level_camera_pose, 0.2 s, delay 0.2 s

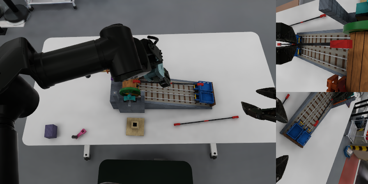R 367 637 245, -42 67 61, 82 0 57, 71. L 96 670 323, 47 88 3, -6 0 100, 3. Camera 860, -3 92 39, 100 4 0
R592659311458567561582500557071 L524668331547588503494500600003

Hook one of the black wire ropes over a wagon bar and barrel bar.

R592659311458567561583500556072 L527674329542591502499499600000
